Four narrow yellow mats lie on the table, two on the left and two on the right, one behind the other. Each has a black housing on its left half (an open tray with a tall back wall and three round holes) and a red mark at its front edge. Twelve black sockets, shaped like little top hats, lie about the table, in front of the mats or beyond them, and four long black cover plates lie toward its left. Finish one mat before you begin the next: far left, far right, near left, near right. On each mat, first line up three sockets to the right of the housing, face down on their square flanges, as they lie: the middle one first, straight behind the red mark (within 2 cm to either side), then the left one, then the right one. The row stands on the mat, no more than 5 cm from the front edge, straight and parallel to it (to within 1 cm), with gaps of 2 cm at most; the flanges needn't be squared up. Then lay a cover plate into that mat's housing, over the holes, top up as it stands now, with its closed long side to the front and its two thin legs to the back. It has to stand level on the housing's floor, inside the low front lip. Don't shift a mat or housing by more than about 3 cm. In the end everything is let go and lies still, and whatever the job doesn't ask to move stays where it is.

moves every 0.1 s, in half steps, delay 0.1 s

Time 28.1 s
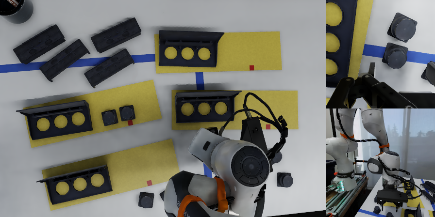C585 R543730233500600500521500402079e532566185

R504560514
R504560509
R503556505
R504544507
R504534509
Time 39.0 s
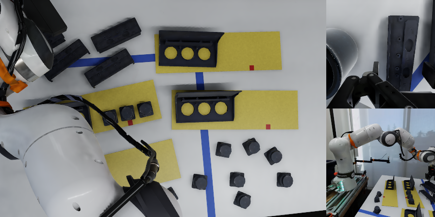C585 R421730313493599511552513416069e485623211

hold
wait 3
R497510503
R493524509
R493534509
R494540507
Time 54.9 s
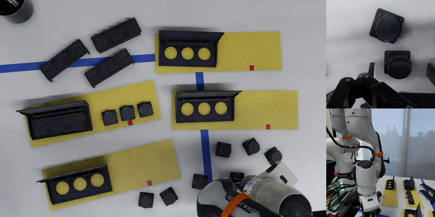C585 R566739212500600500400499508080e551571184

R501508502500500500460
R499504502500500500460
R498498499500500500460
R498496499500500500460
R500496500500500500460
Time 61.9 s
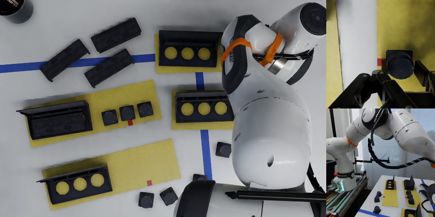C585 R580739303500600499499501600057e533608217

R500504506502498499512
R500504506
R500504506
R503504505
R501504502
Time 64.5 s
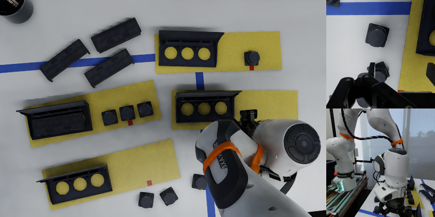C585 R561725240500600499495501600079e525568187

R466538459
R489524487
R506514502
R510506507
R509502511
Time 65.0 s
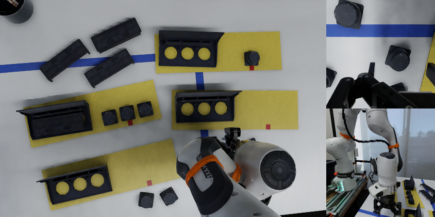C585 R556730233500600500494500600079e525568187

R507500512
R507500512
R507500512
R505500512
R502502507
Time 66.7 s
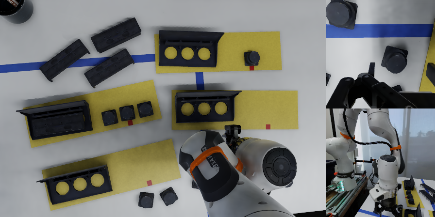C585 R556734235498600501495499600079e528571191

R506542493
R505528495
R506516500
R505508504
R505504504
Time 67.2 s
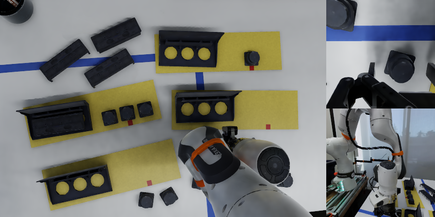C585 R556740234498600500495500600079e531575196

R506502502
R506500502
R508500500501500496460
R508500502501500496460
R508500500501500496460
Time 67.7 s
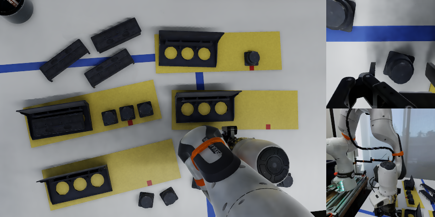C585 R556740234498600500495500600072e531575196

R506500500501500496460
R502500499501500498460
R501500498501500498460
R499500498500500500460
R499500498498500499460
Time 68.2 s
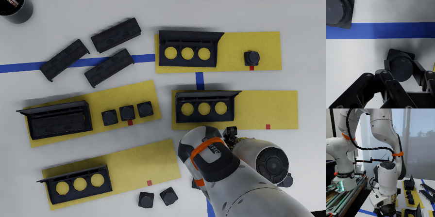C585 R557740235500600501495499600040e531575196

R499500498498500499460
hold
hold
hold
hold
R498480499
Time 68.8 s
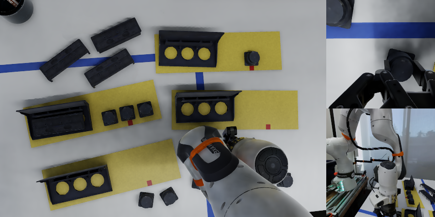C585 R557740235501600501494500600040e529575196

R498460499
R499416518499498502490
R498374537
R497350570503494505490
R494344594504492507490
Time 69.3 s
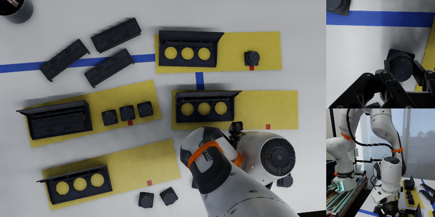C585 R561729240504600499491501600040e524571191

R495366621502492509490
R501388644500490506490
R500418662499490504490
R494442675498488501490
R484476681496488499490
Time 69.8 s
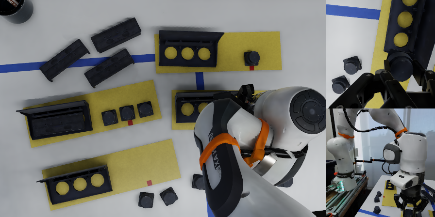C585 R560708263499600502484498599040e522566184

R477506685495488496490
R483552672494488498490
R494588660494490498490
R522628629496492501490
R545652606497492503490
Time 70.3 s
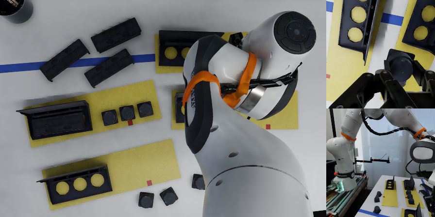C585 R556712294502600501475499597040e519580200

R554648573496492505490
R557632556498494506490
R546598544500496506490
R531568538504496507490
R518542532504498507490
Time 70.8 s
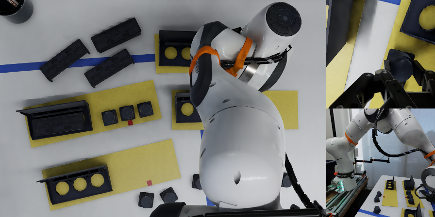C585 R565735301503600498473503596040e522599214

R509526527506498508490
R504514524507498506490
R501508519507498506490
R500504516505498505490
R500504516504500507490
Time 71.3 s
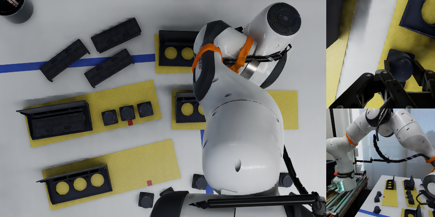C585 R566738302503600498472503596040e524603216

R500504515504500507490
R501504513504500507490
R501504511503498505490
R502504507
R499502504
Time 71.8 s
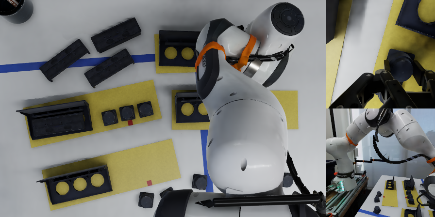C585 R567738304501600500472500596040e525604216

R498502501
R496500501
hold
hold
hold
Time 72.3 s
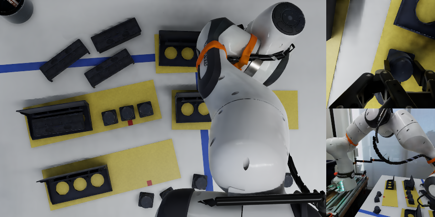C585 R566738304500600500471500596039e526604216

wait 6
R501502496
R504506495
R504506495500502500530
R504504495500502500530
R503502497500502500530
R503500497500500500523
R503500497500500500513
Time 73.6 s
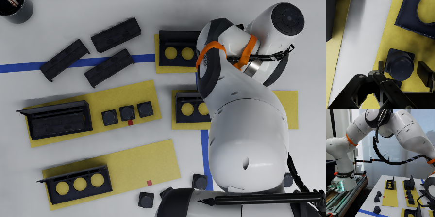C585 R566739304500600500471500596065e526604216

R503500497
R503500497
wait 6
R501482498
R503462497
R516430473502498501510
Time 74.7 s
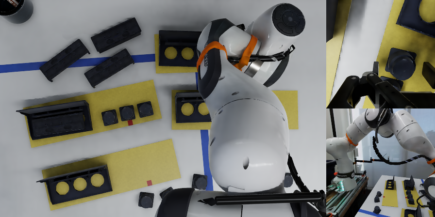C585 R567738304500600500472500596069e526602215

R525402447500496500510
R542398402499492502509
R551406365498490501500
R549432333498488501500
R545456319499486502500
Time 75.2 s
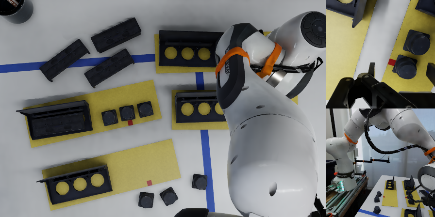C585 R578725291501600500468500595080e528591209

R525476310499484502500
R511488308499484502500
R489494310502484501500
R473498316502484501500
R461504337504488501500
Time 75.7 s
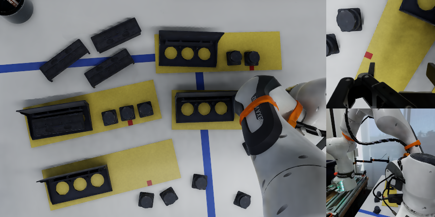C585 R584726256501600498460502592080e532577198

R457508359505490504500
R463514402505492504500
R472518436506494502500
R483508472506498502500
R490500493
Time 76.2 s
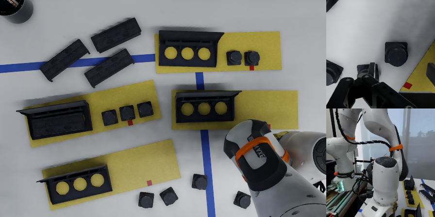C585 R579731235500600498456502590080e534572192

R496492507
R499490510
R499488510
R499488510
R497490510
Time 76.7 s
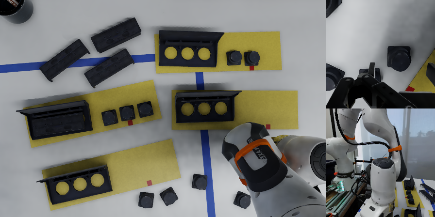C585 R578732236500600499456501590080e535572191

R498492506
R498494501
hold
hold
hold
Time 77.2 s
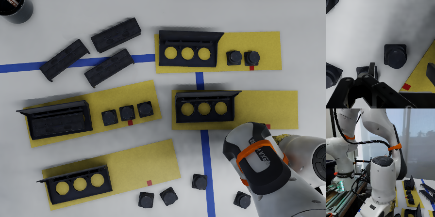C585 R578730236500600501456499590080e535571190

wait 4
R503518505
R506534510
R508548508
R510560507
R509560505
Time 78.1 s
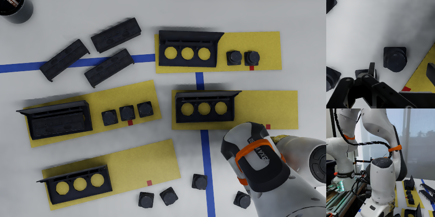C585 R577733236499600501456499590080e537572192

R508554502
R507542504
R507530506
R508522508
R507518510
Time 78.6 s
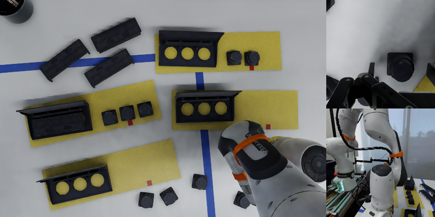C585 R577739235500600501456499590080e539576195

R507516510
R507516510
R508516508498502499460
R506514508498502499460
R505512504498502499460
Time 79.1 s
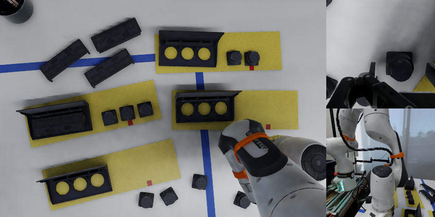C585 R578740236500600501456499590067e539577196

R501506502500502500460
R500502500500502500460
R500498500500500500460
R498496499500500500460
R498496499500500500460
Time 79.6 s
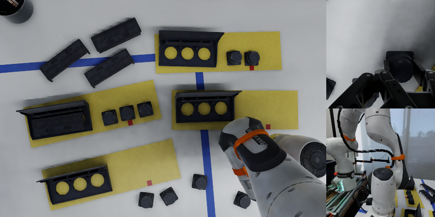C585 R578741236500600500457500590041e539578198

R498496499500500500460
R498496499
R498496499
R498496499
R498496499
R499478504
R500460506
R509446536500504500490
R510440561499508502490
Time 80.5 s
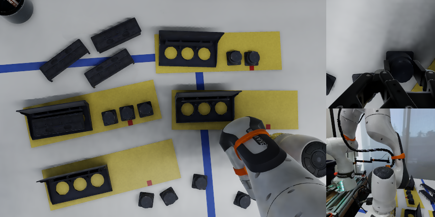C585 R580738238501600501456500590041e538578197

R521450602499518504490
R532464631497526503490
R545480652497532503490
R554494663494536500490
R560506664492536498490
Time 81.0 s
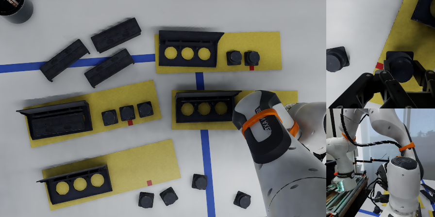C585 R584728259499600504468496595041e534578198

R563514667490536497490
R564518665490534497490
R564518665490534497490
R555524644490528497490
R548532626492522498490
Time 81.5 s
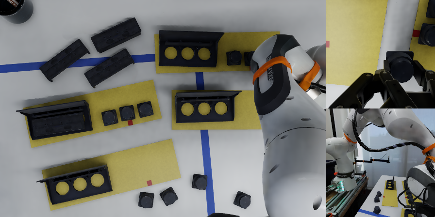C585 R593724292499600504491496600041e534593210

R528558591492516498490
R512578561492510498490
R498582535492506498490
R491576518492504500490
R491558510494504500490
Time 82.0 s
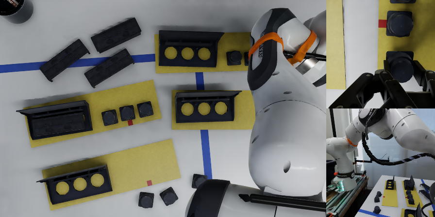C585 R594733304501600502496498600041e536607216

R495542505496504501490
R499526504
R502518501
R502516501
R502516499
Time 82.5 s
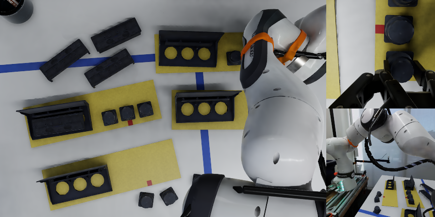C585 R593736305501600501495499600041e536611218

R502516499
R503516497
R503516497
R503512497
R501506498
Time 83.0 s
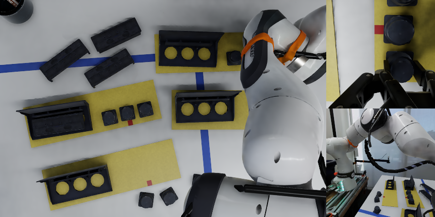C585 R594738305500600501497499600041e537612218

hold
R498496499
R498496499
hold
hold
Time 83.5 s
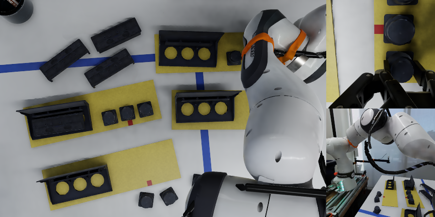C585 R594739305500600500497500600040e537613218

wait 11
R500502494
R498506491
R498506491
R500506494
R499504498502500501529
R498502499502500501529
R500502500502500501529
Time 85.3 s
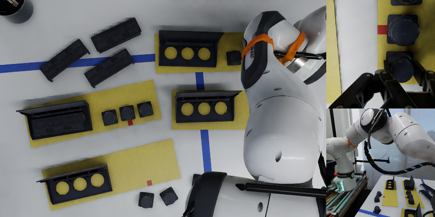C585 R594739304500600499498501600047e537613218

R499500502502500501522
R499500502502500501512
hold
hold
hold
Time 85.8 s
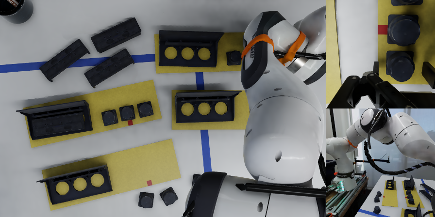C585 R594740304500600499498501600069e537613218

hold
hold
hold
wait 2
R496482499
R492464498
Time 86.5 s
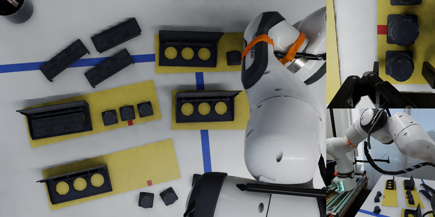C585 R594739304500600500498500600069e537611218

R462432487500496500494
R432408477500494500494
R389406460500488500495
R359412446501484498500
R340432434501482498500
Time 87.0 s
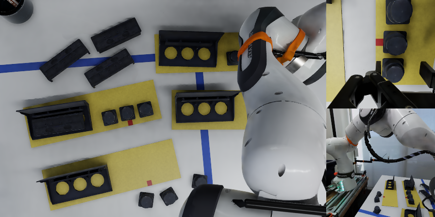C585 R581726304498600503495497600062e530600214

R334450426501480498500
R335466431501480496500
R338474440503478497500
R339480459505480497500
R341482476505480497500
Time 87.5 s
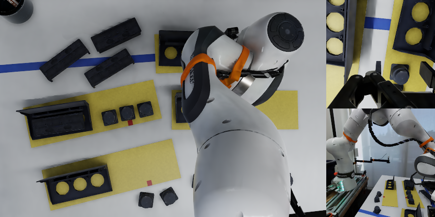C585 R550721296496600505484494598062e517585205

R342484499505482497500
R344486516505484497500
R348488538505486495500
R354492554505486495500
R358496576505486495500
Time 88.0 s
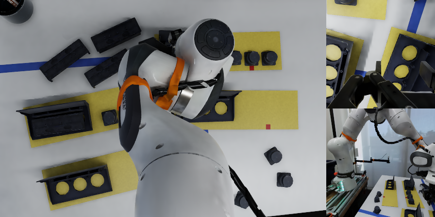C585 R517718296493599508470490595062e507582200

R363504594506486493500
R368522608506486493500
R370540613504488493500
R387562607500492492500
R405576600498494491500
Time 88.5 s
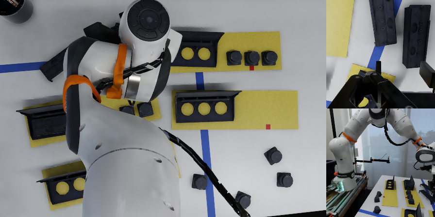C585 R486717311491599514459484590062e498590203

R438582578498498491500
R465584559498500493500
R487564540498502493500
R496540530498502493500
R499522525497502495500
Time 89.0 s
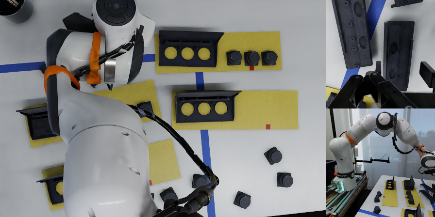C585 R477729318492599514457484589062e493602209

R502510521
R504510516497504497500
R505512512495504496500
R505512512497502495500
R503508513
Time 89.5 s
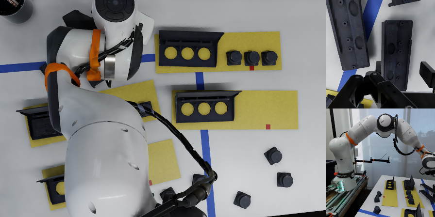C585 R477730320493599513458486590062e493605210

R501502511
R498498506
R499496502
R499496498
R499496496
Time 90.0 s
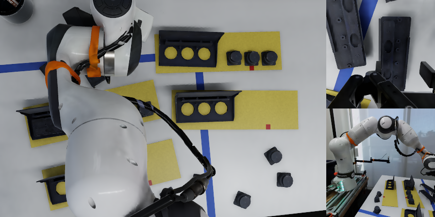C585 R478730322494599513458486590062e493607211

R500498494
R500498494
R500498494
R502498494
R502498494
R502500494
R502500494
R501498496
R501496498
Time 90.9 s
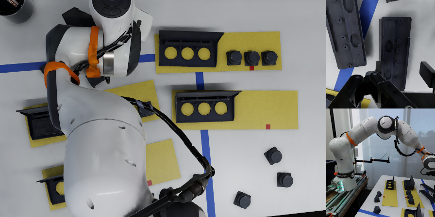C585 R478731321494599513458486590062e493607210

R501496498
R499496498
R499496498
hold
hold
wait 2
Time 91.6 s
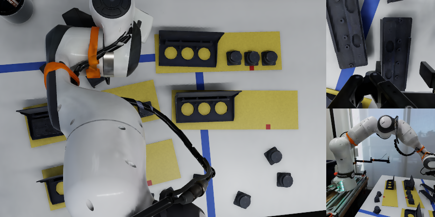C585 R478730321494599512458486590062e493607210

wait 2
R512506516500500500507
R527510528500500500507
R531528530500500500506
R533544532
R523552523
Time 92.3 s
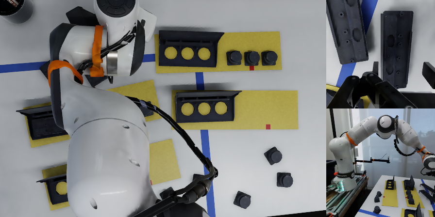C585 R482731322495599513459487590070e494607211

R510552515
R500540515501494502500
R495528517503494503500
R494520521503494503500
R495516524503494505500
